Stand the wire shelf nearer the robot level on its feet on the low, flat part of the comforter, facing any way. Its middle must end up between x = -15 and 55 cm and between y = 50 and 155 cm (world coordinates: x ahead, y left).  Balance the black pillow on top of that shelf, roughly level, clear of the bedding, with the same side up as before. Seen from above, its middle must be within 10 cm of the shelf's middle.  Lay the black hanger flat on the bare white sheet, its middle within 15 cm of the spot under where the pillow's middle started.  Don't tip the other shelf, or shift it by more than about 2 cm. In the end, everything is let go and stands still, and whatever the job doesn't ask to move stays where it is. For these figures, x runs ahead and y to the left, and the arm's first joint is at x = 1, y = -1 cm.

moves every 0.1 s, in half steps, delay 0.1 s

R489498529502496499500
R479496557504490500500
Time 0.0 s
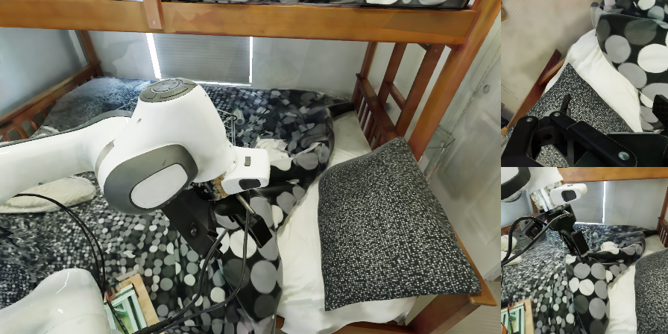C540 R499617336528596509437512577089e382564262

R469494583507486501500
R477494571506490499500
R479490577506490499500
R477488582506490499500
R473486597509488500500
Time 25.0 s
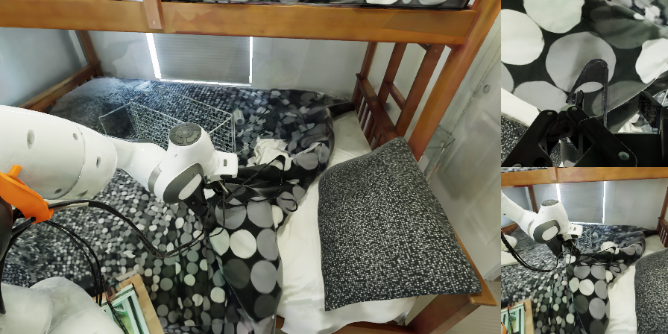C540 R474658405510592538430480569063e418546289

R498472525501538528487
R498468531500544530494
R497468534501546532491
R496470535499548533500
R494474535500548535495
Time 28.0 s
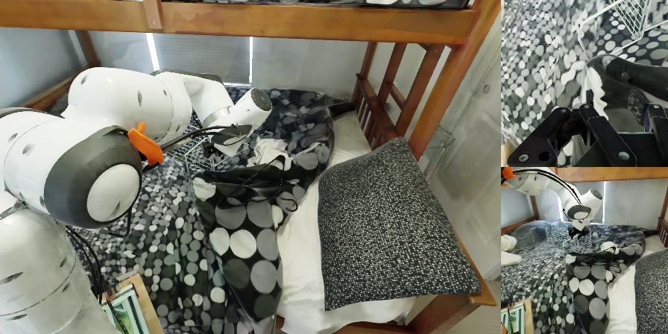C540 R465645440453579539583525550044e440552316

R487510551484538544500
R488512553483538547500
R488514553483536547500
R486516554483536547500
R486518554483534547500
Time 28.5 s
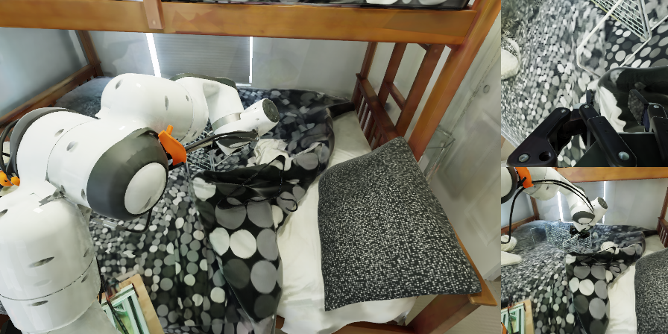C540 R462647447442570542582551528044e446556323

R486518554481534547500
R486520554481534547500
R487520556481532547500
R485524557480532548500
R485526557480530548500
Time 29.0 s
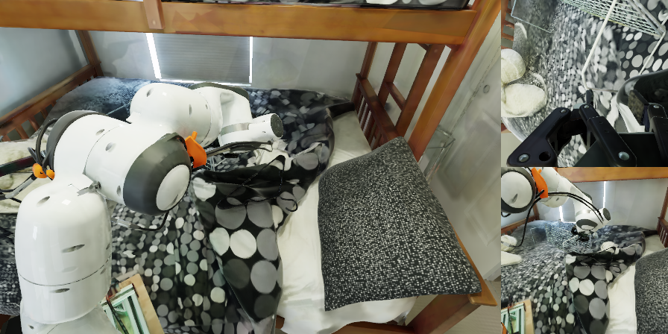C540 R459651456434558547568573505044e452562329

R486528558480530548500
R486528558480528550500
R478528555486522539500
R475526548490516526500
R473522542494510516500
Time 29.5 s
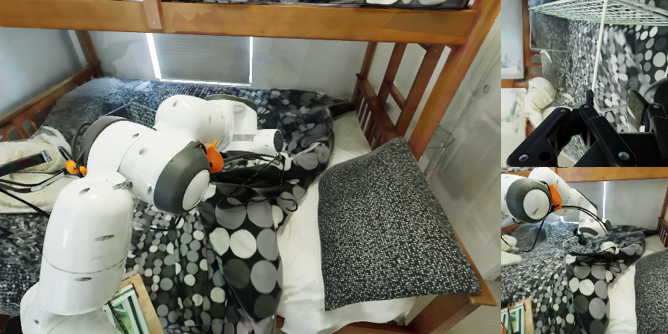C540 R456657464427546551546588486044e457568336

R475516537496508511500
R479514533498508505500
R483514531497508503500
R486516528499508503500
R488518527498510501500
